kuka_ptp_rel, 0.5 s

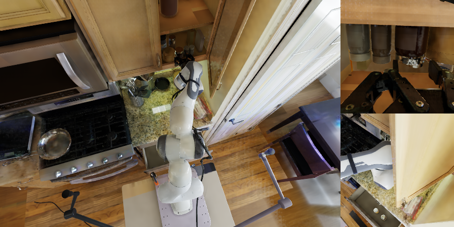R joints -5 19 -14 -89 128 154 -127, 812 -226 581, 100 3 -3, -3 100 -1, 54. Camera 4 59 1400, 42 -11 -90, -25 -97 0

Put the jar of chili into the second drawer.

PTP_REL {A1 0.08, A2 1.78, A3 -0.02, A4 2.43, A5 -0.67, A6 0.50, A7 1.24}
GRIP(54.3)
